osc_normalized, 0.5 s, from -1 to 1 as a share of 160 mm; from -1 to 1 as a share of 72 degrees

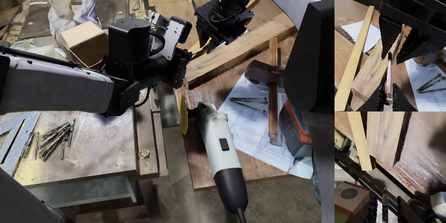R 465 -10 157, 20 29 -94, -60 -72 -35, 23. L 405 36 173, 78 -53 -33, -55 -83 0, 11. Camera -83 0 567, 63 12 -77, 11 -99 -6

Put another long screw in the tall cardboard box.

[0.029, -0.095, 0.139, 0.006, -0.022, 0.000, 0.52, -0.166, 0.100, -0.053, 0.041, 0.067, -0.015, 1.00]
